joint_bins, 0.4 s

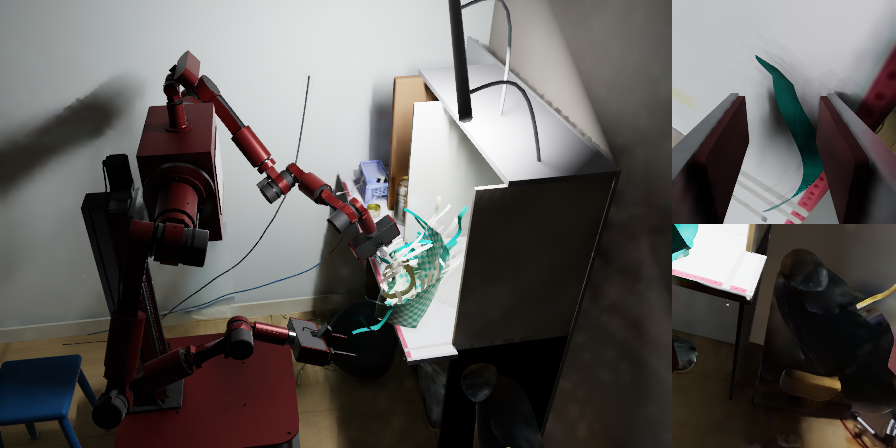R joints 74 -67 -81 -126 17 44 -8, 389 -418 114, 92 0 -39, 11 -96 27, 92. L joints -128 -117 153 -51 4 95 8, 590 58 33, 37 26 -89, -86 -27 -44, 31. Camera 208 -1553 1291, 11 82 -56, 99 -14 0

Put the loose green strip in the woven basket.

128 128 128 128 128 128 128 254 133 119 109 139 150 121 138 85
